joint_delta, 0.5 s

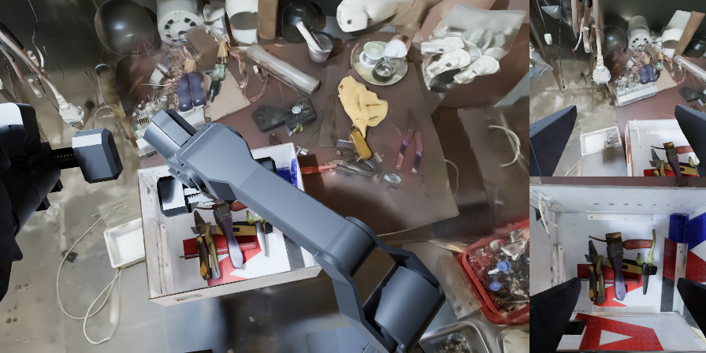R joints 41 108 92 -64 7 36, 315 20 222, 22 1 -98, 6 -100 0, 86. L joints 1 70 74 -43 1 -1, 355 222 391, 78 -1 -63, 1 -100 3, 86. Camera 67 -21 866, 39 -5 -92, -14 -99 0

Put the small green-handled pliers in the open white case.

done
